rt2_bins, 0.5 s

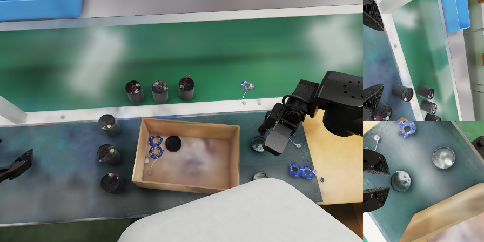R 384 -271 102, -1 0 -100, 59 80 0, 21. L 371 463 218, 75 -26 -60, -35 -94 -2, 92. Camera 148 28 861, 38 -2 -93, -7 -100 0

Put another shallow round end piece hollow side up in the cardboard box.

0 129 127 121 127 126 131 200 128 128 128 128 128 128 0
